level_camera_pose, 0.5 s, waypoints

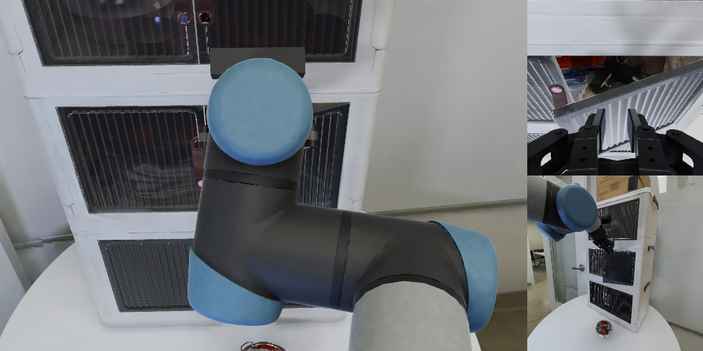R -10 430 532, -2 69 72, 100 1 2, 21. Camera 947, 0 67 74, 100 1 0
R498608383498569572600501502021

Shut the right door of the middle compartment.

R495608389497568573600500504021
